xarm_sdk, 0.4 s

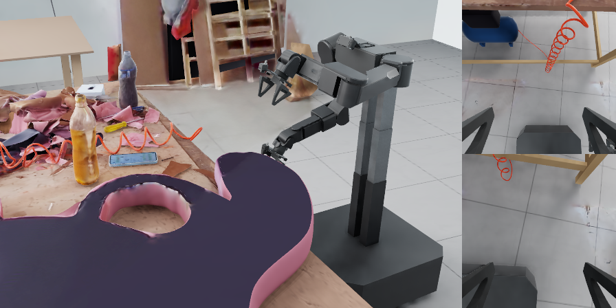R 418 -254 -361, 55 -6 -83, 7 -99 12, 99. L 641 96 146, 57 0 -82, 0 -100 0, 99. Base. Camera 1705 1860 892, -41 -80 -43, -89 46 0
right.set_servo_cartesian([418.1, -253.5, -360.6, 172.0, -33.0, 8.3])
right.set_gripper_position(843)
left.set_servo_cartesian([640.6, 95.8, 146.1, 179.8, -35.0, 0.3])
left.set_gripper_position(844)
base.move(0.0, 0.0, 0.0)

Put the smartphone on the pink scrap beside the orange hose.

right.set_servo_cartesian([418.1, -253.4, -360.6, 172.1, -33.1, 8.3])
left.set_servo_cartesian([640.7, 95.8, 146.3, 179.7, -35.0, 0.3])
base.move(19.8, -2.8, 0.0)
